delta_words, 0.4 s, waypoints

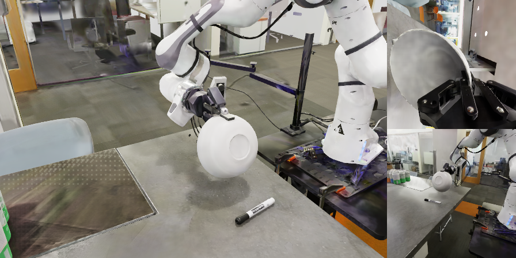R 90 378 756, 51 -5 -86, -1 -100 6, 8. Camera 582, 0 47 88, 100 0 0

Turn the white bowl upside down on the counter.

R left 5 down 21 tipnear 7 ccw 1 tipright 6 close 8
